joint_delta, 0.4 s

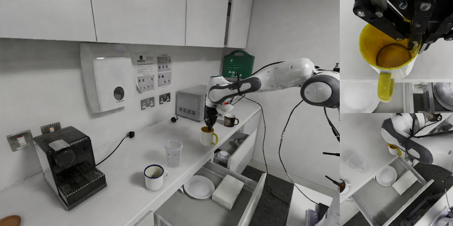R joints -9 19 -2 -96 1 116 -10, 646 -124 129, 1 0 -100, -1 -100 0, 5. Camera 228 773 601, 61 -71 -35, -76 -65 0

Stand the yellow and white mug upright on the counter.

R467610491670509429460495
